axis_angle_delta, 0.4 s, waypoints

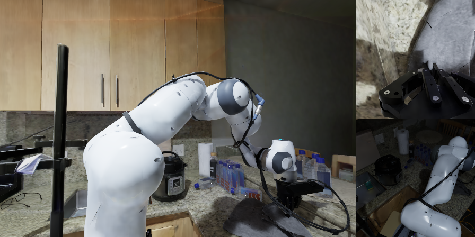R 717 -88 55, 8 -5 -100, -85 52 -9, 10. Camera -81 -309 480, 61 79 4, 79 -61 -2

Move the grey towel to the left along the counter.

position: -2.1 0.9 5.8; rotation: 0.63 0.78 0.00 0.9; gripper: 0.0
